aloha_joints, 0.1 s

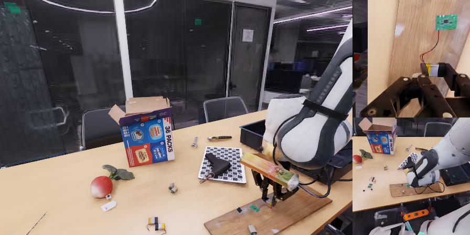R joints 7 1 -8 -164 -4 166 88, 350 1 61, -1 0 -100, 100 9 -1, 30. Camera 106 480 506, 83 -46 -32, -49 -87 -2
[0.129, 0.023, -0.134, -2.870, -0.072, 2.895, 1.531, 0.33]

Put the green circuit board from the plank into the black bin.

[0.073, -0.086, -0.194, -2.839, -0.096, 2.757, 1.549, 0.01]
